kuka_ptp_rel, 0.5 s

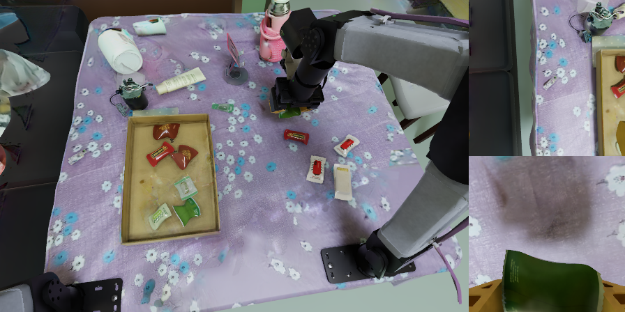R joints 16 111 84 -55 0 18, 375 -199 67, 13 3 -99, -2 -100 -4, 50. L joints 12 78 102 -85 6 11, 275 347 319, 49 -1 -87, -2 -100 0, 93. Camera 29 12 559, 41 -10 -90, -13 -99 5

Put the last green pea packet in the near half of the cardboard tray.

R: PTP_REL {A1 20.81, A2 3.03, A3 10.38, A4 -10.58, A5 1.90, A6 4.07}
R: GRIP(48.3)
